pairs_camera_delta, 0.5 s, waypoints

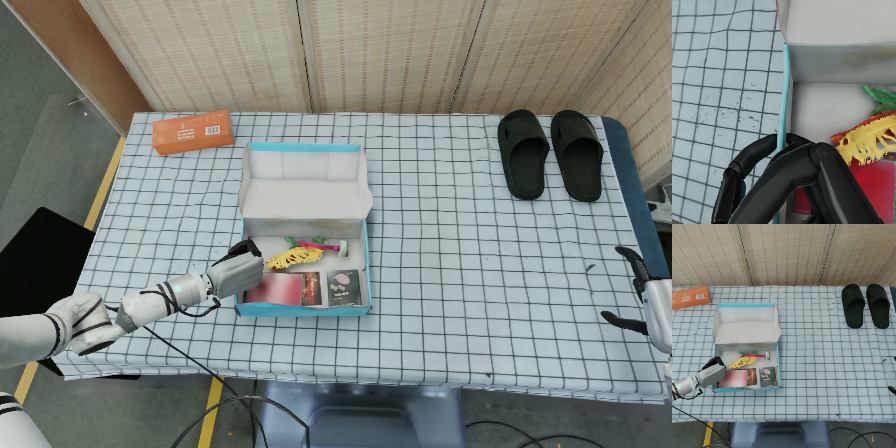R 467 101 638, -45 -25 86, -2 -96 -29, 105, tips -30 65 141, -36 157 141, -34 81 86, -46 80 70, -60 81 56. L -204 65 822, -21 -3 98, 98 1 21, 3, tips 25 96 107, 52 104 132, 45 79 82, 56 80 65, 68 77 50. Camera 879, -6 -40 -91

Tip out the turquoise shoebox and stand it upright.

L: position x=-9 y=-55 z=-75 rotation rx=-0.9 ry=-20.0 rz=+7.5 grip=-3
